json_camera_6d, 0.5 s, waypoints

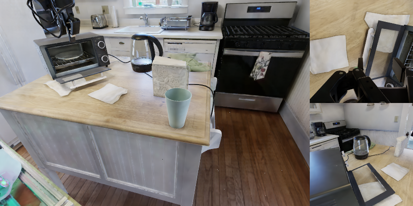R -333 -259 632, -24 61 75, -75 -61 26, 51. Camera 408, -3 -84 -55
{"arm": {"position": [-0.333, -0.259, 0.632], "rotation": [-0.619, 0.500, -0.606, -0.747, -0.614, 0.256], "gripper": 0.051}}

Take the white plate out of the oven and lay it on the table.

{"arm": {"position": [-0.388, -0.270, 0.770], "rotation": [-0.731, 0.409, -0.546, -0.476, -0.879, -0.022], "gripper": 0.027}}
